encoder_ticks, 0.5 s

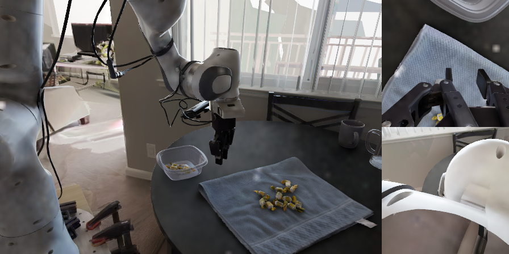R joints -16 14 19 -132 -9 146 77, 532 24 107, 1 -2 -100, 92 40 0, 37. Camera 48 -503 531, 52 75 -41, 83 -56 2
1863,2206,2263,547,1943,3707,2923,37

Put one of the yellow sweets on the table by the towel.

1807,2384,2194,756,1936,3668,2864,38
